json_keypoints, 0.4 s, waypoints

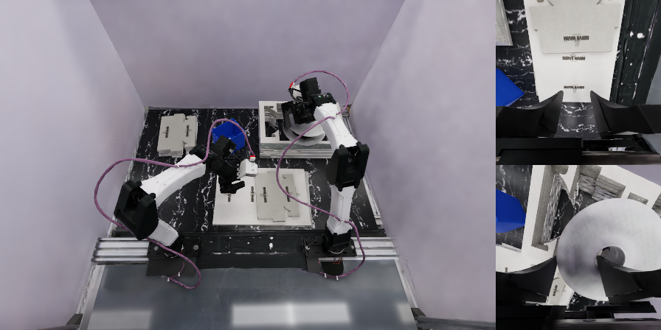R 500 -188 186, 53 21 -82, 34 -94 -2, 87. L 219 72 134, 0 -56 -83, -100 -2 1, 60. Camera -191 35 956, 52 -2 -85, 0 -100 2
{"right": {"points": [437.1, -213.4, 284.7, 481.9, -137.9, 186.8, 518.8, -238.7, 184.9]}, "left": {"points": [218.7, 138.8, 234.1, 179.1, 71.2, 134.7, 259.1, 72.8, 134.0]}}

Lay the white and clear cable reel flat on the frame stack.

{"right": {"points": [424.8, -215.7, 330.5, 475.8, -139.1, 236.5, 513.0, -240.3, 236.0]}, "left": {"points": [218.6, 138.8, 234.0, 178.9, 71.2, 134.7, 259.2, 72.9, 134.0]}}
